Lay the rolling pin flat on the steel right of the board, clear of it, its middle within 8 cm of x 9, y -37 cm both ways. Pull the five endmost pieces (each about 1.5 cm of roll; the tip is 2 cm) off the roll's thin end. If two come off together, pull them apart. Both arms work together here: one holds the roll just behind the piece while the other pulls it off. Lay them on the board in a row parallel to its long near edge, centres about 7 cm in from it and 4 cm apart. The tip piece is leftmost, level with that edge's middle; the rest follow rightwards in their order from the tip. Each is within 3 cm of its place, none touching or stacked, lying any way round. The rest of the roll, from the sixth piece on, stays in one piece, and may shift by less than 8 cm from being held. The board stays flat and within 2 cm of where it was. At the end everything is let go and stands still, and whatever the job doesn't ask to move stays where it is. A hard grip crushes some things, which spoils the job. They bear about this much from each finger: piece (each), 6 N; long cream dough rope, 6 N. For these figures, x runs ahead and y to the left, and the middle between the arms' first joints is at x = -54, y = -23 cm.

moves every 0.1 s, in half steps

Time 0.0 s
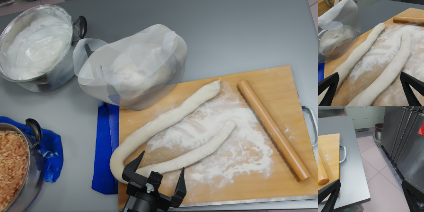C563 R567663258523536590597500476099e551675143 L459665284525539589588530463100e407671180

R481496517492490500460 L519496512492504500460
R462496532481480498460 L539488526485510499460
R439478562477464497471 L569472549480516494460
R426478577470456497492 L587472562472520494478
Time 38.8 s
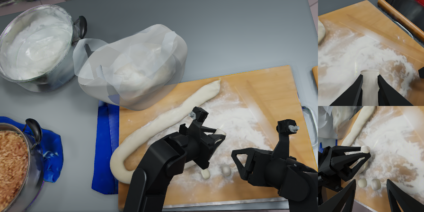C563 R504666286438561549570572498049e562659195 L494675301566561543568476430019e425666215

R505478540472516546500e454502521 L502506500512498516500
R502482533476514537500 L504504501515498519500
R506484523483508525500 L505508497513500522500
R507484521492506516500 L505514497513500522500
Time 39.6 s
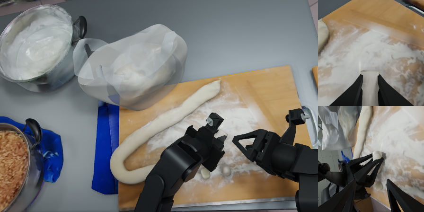C563 R503664291427551545547586478049e554660198 L494679302551569552572499430019e425665215

R504488507e514490507 L503510497499500502524
R510492506 L501510498499500502524
R514498505 L501510498499500502514
R509500502 L501510498
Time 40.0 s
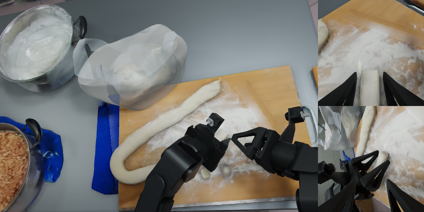C563 R503663292427551545547586479049e555659199 L494679302551569552572500430042e425665216

R504500501 L501510498
L501508498
L501506498
L503504497
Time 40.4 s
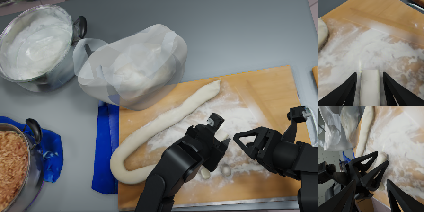C563 R504663292427551545547586479049e556659199 L494680302550569552572500431042e425665215

L503504497
L498502492
L493500487498502500500
L491500488
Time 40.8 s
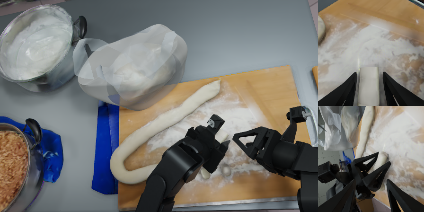C563 R504663292427551545547586479049e556659199 L494682301549571550572500430042e425666215

L489498490
Re511496502 L490494494
Re511496502 L491494496
L491494498
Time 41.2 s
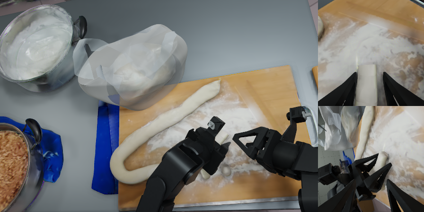C563 R504663292427551545547586479049e557659199 L494682300549571550572500430042e425666214

L493494497
L493494497
L493494497
L494494499
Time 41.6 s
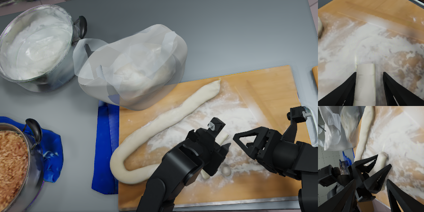C563 R504663292427551545547586479049e557659199 L494682300550571550571500430042e425666214

L494496501
L494496501
L494498501
L494500501
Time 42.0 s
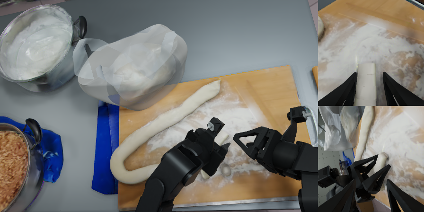C563 R504663292427551545547586479049e557659199 L494681300550570551571500430042e424666214

hold
hold
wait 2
R498500500 L494500501
R497502503 L490500500500496500500
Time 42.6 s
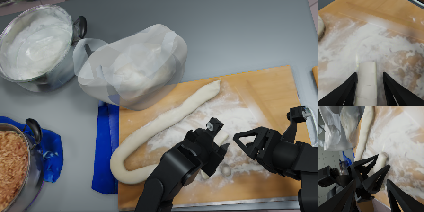C563 R504663292427551545547586479049e557658199 L493681300550570551571500430042e424666214

R493504506 L488500501
R493508506 L496500499
R491512506 L499498502500500500483
R487514507498498500500 L499498502500500500483
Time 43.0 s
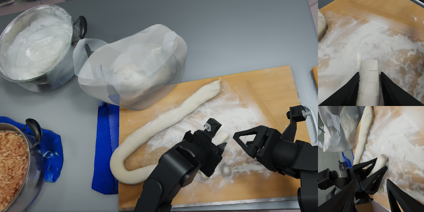C563 R504664293428552546548585479049e557658200 L492681299550570551572499431030e424666213

R485512508 L497498503500500500485
R485510508 L500498502500500500494
R485510506e502492510
R485512506e504492509
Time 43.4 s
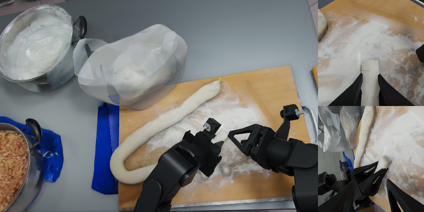C563 R501665295426551545547586480049e556657201 L492681299550570551572499431021e424666213

R493514506499496496500 L500494502504500499500
R500516508 L500490502
R500516508 L498484500504500493500
R496516507 L498478500505500486500
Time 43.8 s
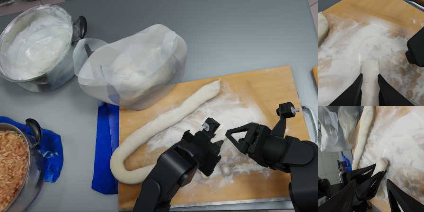C563 R500667296427552545548585480049e556656203 L492680300552568552572498431021e423666213

R495516505 L498476499499500480500
R489512507 L499476496494500477500
R487508505 L496478499493500477500
R487508505 L498482499491502478500
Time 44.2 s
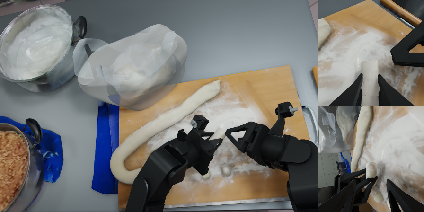C563 R500668297427552545548585480049e556656203 L492675299563560548570482430020e423667211

R491506504e504494507 L498490500491502481500
R493506504e508492506 L497498503493500487500
R498506500 L497506503494500493500
R508508500 L499508502
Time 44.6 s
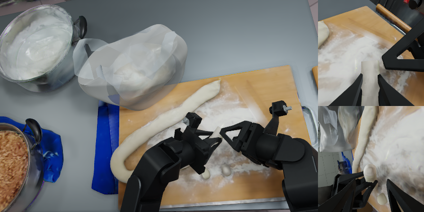C563 R497668298426551544548586481049e556655204 L492673299569556546567475430020e422667211

R508510500 L497508503
R508510500 L499506502
R506508499 L499506502
R504506499 L499504502
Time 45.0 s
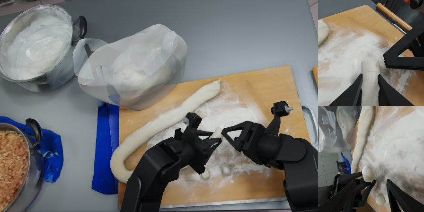C563 R498669298426551544548586480049e556655204 L492673299569557545567474430020e422667211

hold
hold
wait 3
R492498502497498486500
R484496502491496471500
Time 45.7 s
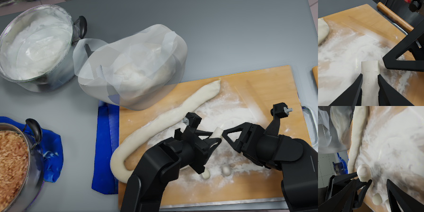C563 R498672297430558542553581476049e556654206 L492674299569557545567474431020e422667211

R474484512495494472500
R471478523501494479500
R464500521500496490500
R461518517
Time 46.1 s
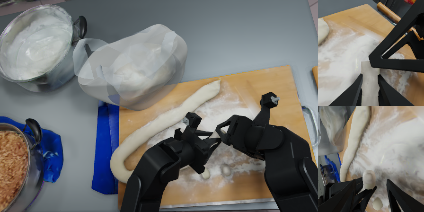C563 R495671301438567540564573476049e555648213 L492674299569557545567474431020e422667211

R472518513
R480512511e492486516
R483498508e499486515
R491492504
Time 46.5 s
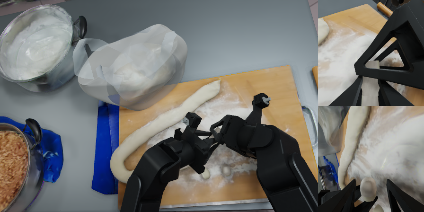C563 R492674302438568539564573476049e553647215 L492674299569557545567474431020e422667211

R495492503
R494492501
R497494503
R495492503
R496494501
hold
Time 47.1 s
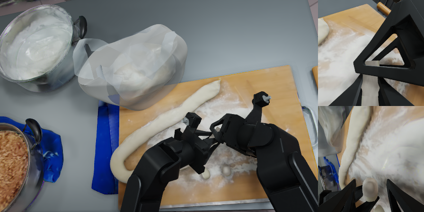C563 R492673303438568539564573476049e553646215 L492674299569557545567474431020e422667211

hold
hold
R498496500503498505487
R499494502506496509487
R502500501501500506475
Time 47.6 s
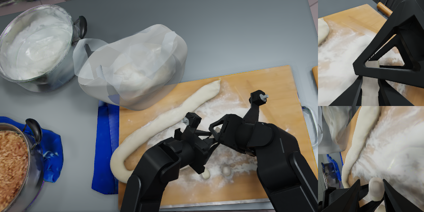C563 R490671303435564540563576480031e553646215 L492674299569557545567474431020e422667211

R506506501499502502483
R504506499500502502492
hold
R503504497
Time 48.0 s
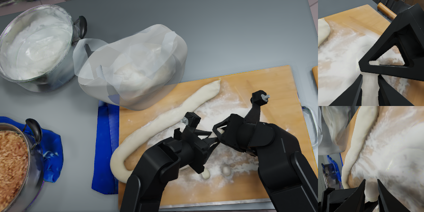C563 R491672303435564540562576480018e553647215 L491674299569557545567474431020e422667211

R503504497
R501502498499500502494
R501502498498500500494
hold
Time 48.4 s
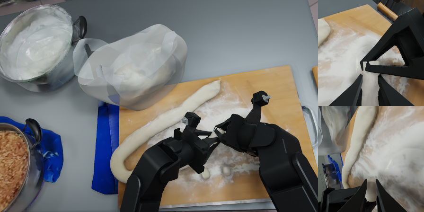C563 R491672303434564540561576479013e554647214 L491674299569557545567474431020e422667211

hold
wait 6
R500498502507494496500
R499498502515486492500
R500498502525480484500
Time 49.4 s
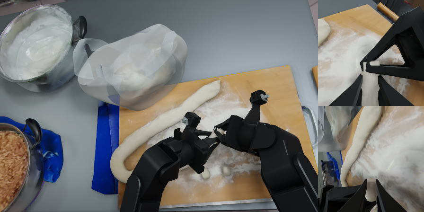C563 R491672303433563540565576489013e555647214 L491674299569557545567474431020e422667211

R500500502530474479500
R500498502537468475500
R503496505543466471500
R506498509539470466500
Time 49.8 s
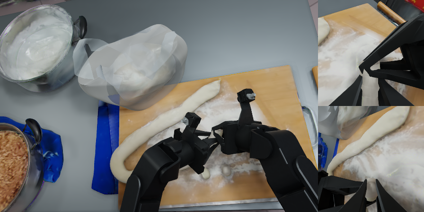C563 R490671303434563542575561526013e560644215 L491674299569557545567474431020e422667211

R509498510534474463500
R509498510531478464500
R511498512529480466500
R512494509516488482500
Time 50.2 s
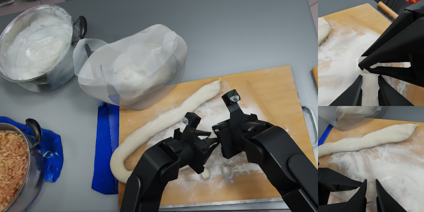C563 R491670304442567546580535549013e564639218 L491674299568557545567474431020e422667211

R514492507504498493500
R527484510497506503500
R537472510490510511500
R528472512496508509500
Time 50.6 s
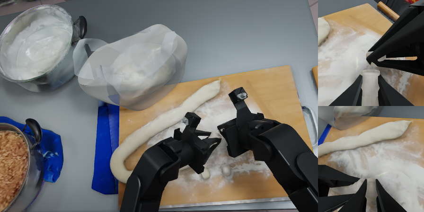C563 R495669304442568544580539545013e565638218 L491674299569557545567474431020e422667211

R513480511
R499488506
R499488504
R497488505
R499488504
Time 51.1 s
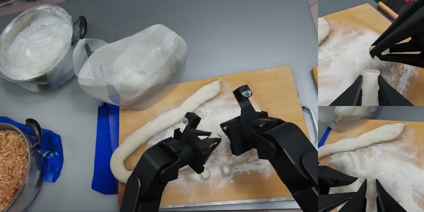C563 R496668304442568545580540545013e566638217 L491674299569557545567474431020e422667211

R499492504
R499496502
hold
hold
R507504484505504495500 L500502500503498505500
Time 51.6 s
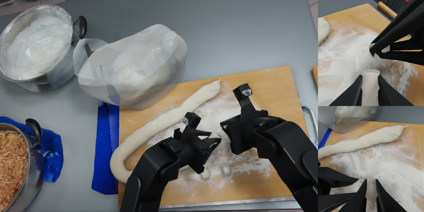C563 R496667305443567547581539544013e567638216 L491674299568557545568474431020e422667211

R515508468510508489500 L500504502507498511500
R519518434516510482500 L502508501511498520500
R524536412519512477500 L504508499514498523500
R511534401522508478500 L507508496512500524500
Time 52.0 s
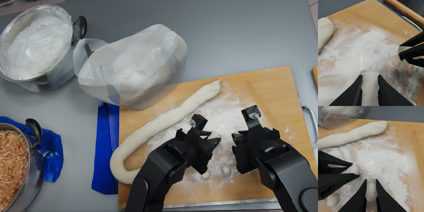C563 R503669296459567562590520538013e572644208 L491677300559563551572488431020e423667211

R508526406522510478500 L507514496510500526500
R501524419518508481500 L505516497507500521500
R496528429515506484500 L506514499501500514500
R489534455508504490500e488532466 L504514499498500511500
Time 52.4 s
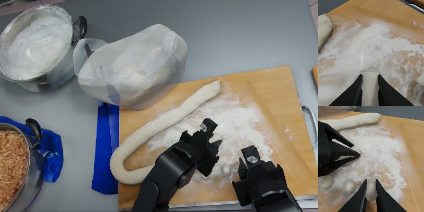C563 R505672283474562574595502532013e575651199 L491680300551568553573499431020e423667212

R481538474503500493500e480528478 L501514498498502509500
R487532489 L500512498497500507523
R482524494 L500510500497500505523
R490520494498502499522 L500506502499500502513
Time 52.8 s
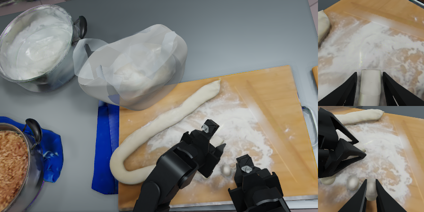C563 R503675282475560576595500531017e573653197 L491681299549569552572500431042e423667212

R494520493498502499522 L500504502
R492520492496500499512 L495504497
R494520491 L492504492498502500500
R494518493 L491504490498504500500
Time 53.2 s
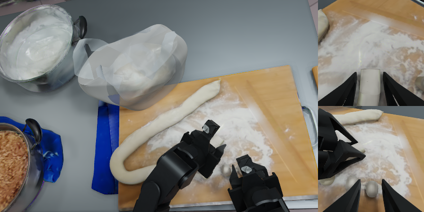C563 R503675282476560576595499531033e573654196 L491681299550570551572500430042e423667212

R494518493 L490502492
R495516495 L487502497
R497510497 L487502497
L491502496
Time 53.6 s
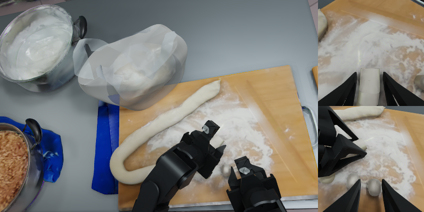C563 R503677281476561575595500531033e572654196 L491681298550570551571500430042e422667212

L493502496
L493502496
L493502496
L495500497
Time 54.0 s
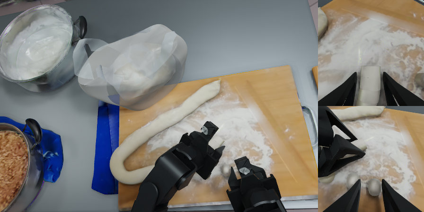C563 R503677281476561575595500531033e572654196 L490681298550570551571500430042e422667212

hold
hold
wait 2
R500488502 L497500497500508498500
R500476500 L494500493498516499500
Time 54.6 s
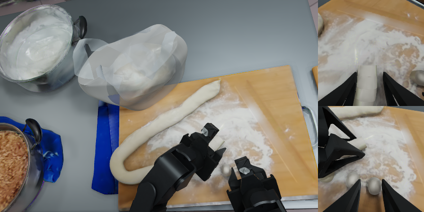C563 R503678281477563574595499530033e572654196 L491681296554570548567499426042e420666212

R499458504503500503500 L483504498499516502500
R495446505504500507500 L485502499500518502500
R492444510497504521517 L492506502499510502500
R492444516488508536517 L494508510
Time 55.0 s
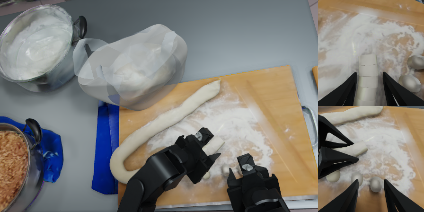C563 R502674280473565571596510527045e571654197 L488681294558570542560499420042e415665212

R492450518486512538509 L503502512500498502484
R492458518486514538500 L505500511500500502484
R491466512484512539500 L506500507500500500485
R492474510482512537500 L506500509500500500494
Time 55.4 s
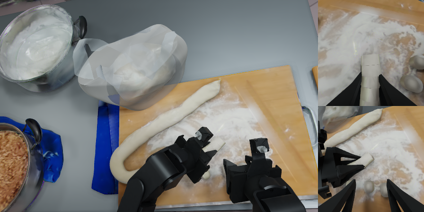C563 R500667283462565566591538516050e567656197 L488682295557570542560499420023e415665213

R496480511482514537500 L506500507
R497482515482514537500 L505500505
R497486513480514538500 L504496501
R499488515480514538500 L504490501
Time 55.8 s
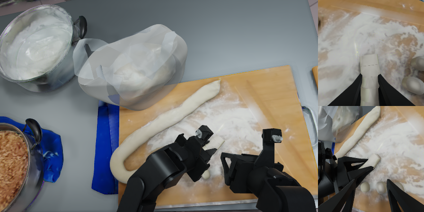C563 R498664285450562560579562501050e561659196 L488682295557571542560499420022e415664214

R495490515480514538500 L502484500498500499500
R496492517480514536500 L502476501495500497500
R491498521478514538500 L502470500489502490500
R491502525480514538500 L502466501484502485500
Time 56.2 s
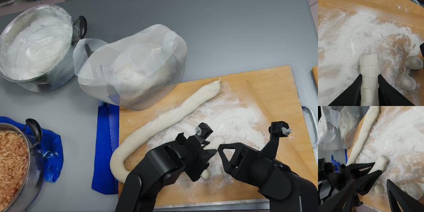C563 R496663288440557556559579484050e553662196 L488679294559572535559491420021e416664215

R490516525483512531500 L497468507484502485500
R491526525485510524500 L497474507484502483500
R494524520490506517500 L497484505485502487500
R497518515492504510500 L495490505488500491500
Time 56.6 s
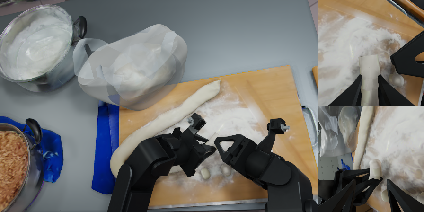C563 R494667292435553555546585474050e547663197 L488676294566570525556476420021e416662217

R500508508497502505500e508496506 L497492507494500493500
R501498506e512494505 L497492507e493494506
R507496504 L499494504
R514494505 L499492502
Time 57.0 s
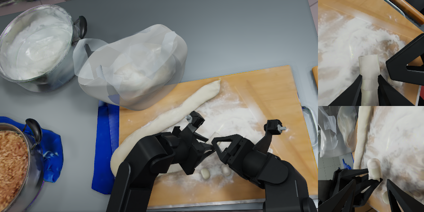C563 R492668292434551554544586473050e546663197 L488676294568570524555473421021e416662218

R514496505 L497492503
R512494505 L497494503
R507494504 L497492503
R503494503 L497494503
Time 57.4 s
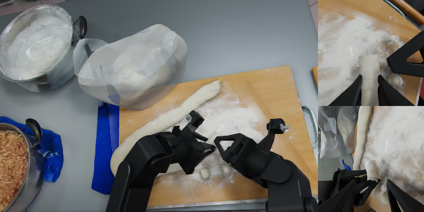C563 R493668293434552555544585473050e547662197 L488675294568569524555473421021e416662218

L498496500
hold
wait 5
R497506513509484494500
R492512527520466487500
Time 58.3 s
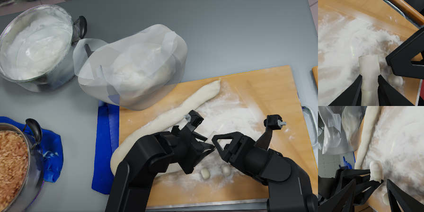C563 R492666294430549553548586484050e549661199 L488675295568569524555473421021e416662218

R494530534507480488500
R488542529495498495500
R475534514
R466522506494496501500e493488516
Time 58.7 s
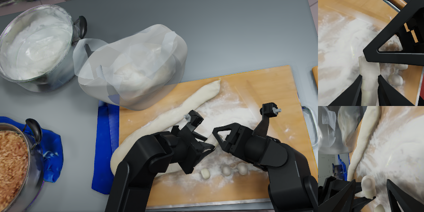C563 R492671300430551550552585487050e551657204 L488675295568569524555474421021e416662218

R474508502e499490513
R490502502
R498504499
R498508499
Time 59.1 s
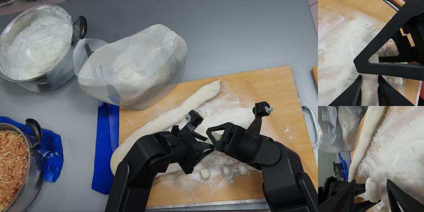C563 R489671300429551549552585488050e551656205 L488675295568569524555474421021e416662218

R498506499
R498506499
R498504499
R498504499
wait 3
